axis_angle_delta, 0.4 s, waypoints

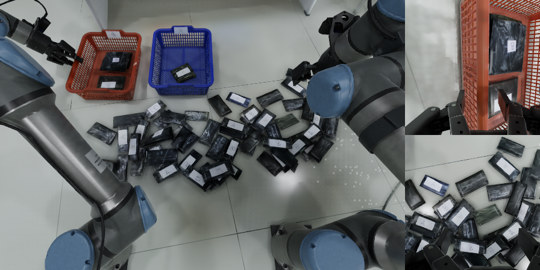R 463 -327 264, 26 0 -97, 0 -100 0, 88. L 718 545 83, 6 -58 -82, 0 -82 58, 47. Camera 73 -1 753, 41 0 -91, 0 -100 0

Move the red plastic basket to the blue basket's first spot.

right position: 0.0 0.0 0.0; gripper: 8.7
left position: 0.0 -0.6 -0.6; gripper: 0.0
